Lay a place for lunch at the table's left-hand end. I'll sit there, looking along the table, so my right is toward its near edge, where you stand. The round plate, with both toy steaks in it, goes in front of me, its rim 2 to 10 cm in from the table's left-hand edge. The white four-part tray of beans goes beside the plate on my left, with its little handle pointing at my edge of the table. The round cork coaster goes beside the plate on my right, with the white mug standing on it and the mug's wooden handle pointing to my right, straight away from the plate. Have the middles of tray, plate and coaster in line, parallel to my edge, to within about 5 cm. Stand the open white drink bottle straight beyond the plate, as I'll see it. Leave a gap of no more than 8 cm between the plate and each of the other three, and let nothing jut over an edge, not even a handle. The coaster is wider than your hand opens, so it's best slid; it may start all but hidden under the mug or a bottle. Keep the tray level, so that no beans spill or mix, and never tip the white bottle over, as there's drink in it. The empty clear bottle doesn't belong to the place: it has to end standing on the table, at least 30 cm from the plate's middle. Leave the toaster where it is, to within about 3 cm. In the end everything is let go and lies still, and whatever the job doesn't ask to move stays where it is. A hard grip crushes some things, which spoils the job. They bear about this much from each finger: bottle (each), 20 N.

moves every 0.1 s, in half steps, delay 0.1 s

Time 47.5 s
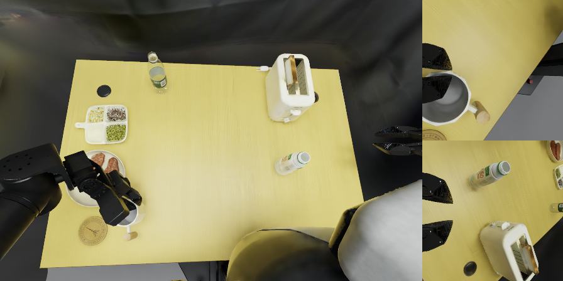C573 R641658295441576526541500591027e670623196 L452691243528590468423501436007e420586202

L387500441500516500494
L388502447500514502494
L390502453500514502494
L417514468500510500494
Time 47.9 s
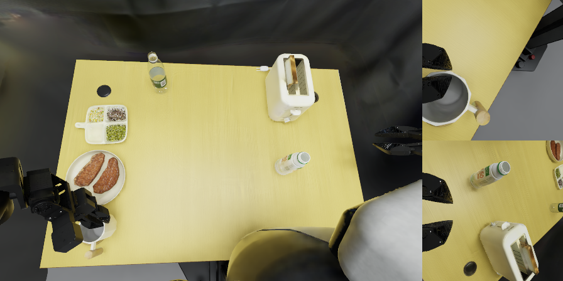C573 R641658295441576526541500591027e670623196 L430691230523591464415500447007e420586200

L443526479498506500494
L474530491
L492528498e499510514
L500516500500500500522e500506504
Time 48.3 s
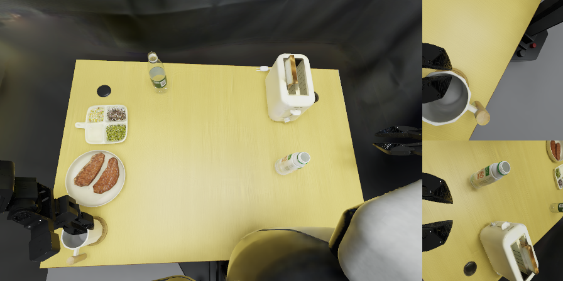C573 R641658295441576526541500591027e670623196 L419696227521590463413500451007e420587204

L502504498500500500522
L502500500500500502518
L500502498500500502507
hold
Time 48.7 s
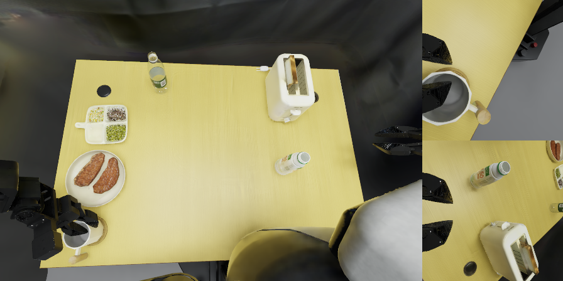C573 R641658295441576526541500591027e670623196 L419697227521591463413500451027e420588204

hold
hold
hold
L496478508
L489456518
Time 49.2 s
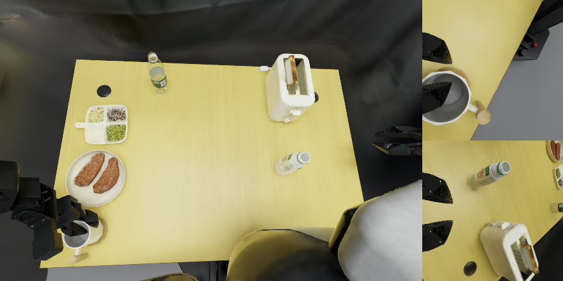C573 R641658295441576526541500591027e670623196 L419696227521591463413500451028e420588204

L503446532500498498500
L520444537498496498500
L554458539494494498534
L584472540492492496534
